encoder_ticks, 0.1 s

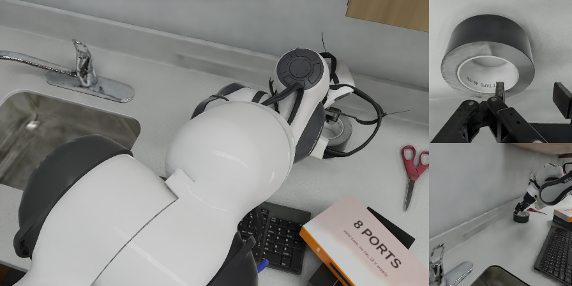R joints -46 35 26 -102 -21 165 3, 733 -274 81, 53 -10 -84, 20 98 1, 57. Camera 76 -250 808, 57 17 -80, 28 -96 0
1529,2445,2339,886,1810,3927,2079,57

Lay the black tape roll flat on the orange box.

1576,2494,2291,922,1795,3948,2098,56
